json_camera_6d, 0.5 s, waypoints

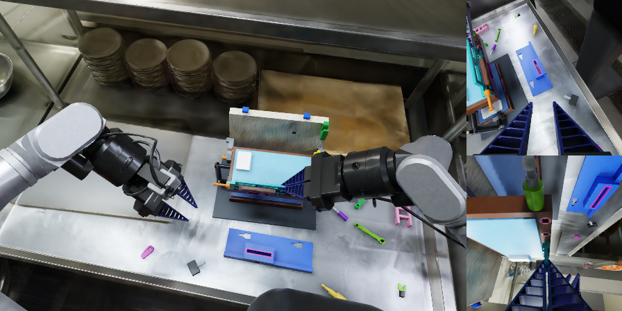R 114 72 723, -66 21 72, -14 91 -39, 5. L -93 120 688, 66 61 43, -54 79 -29, 31. Camera 851, 0 -51 -86
{"right": {"position": [0.114, 0.072, 0.723], "rotation": [0.739, 0.356, 0.571, -0.136, 0.910, -0.391], "gripper": 0.005}, "left": {"position": [-0.093, 0.120, 0.688], "rotation": [0.519, 0.037, -0.854, -0.539, 0.790, -0.293], "gripper": 0.031}}

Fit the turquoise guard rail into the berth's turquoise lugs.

{"right": {"position": [0.111, 0.072, 0.723], "rotation": [0.742, 0.354, 0.569, -0.137, 0.911, -0.388], "gripper": 0.000}, "left": {"position": [-0.093, 0.120, 0.688], "rotation": [0.519, 0.037, -0.854, -0.538, 0.790, -0.293], "gripper": 0.032}}
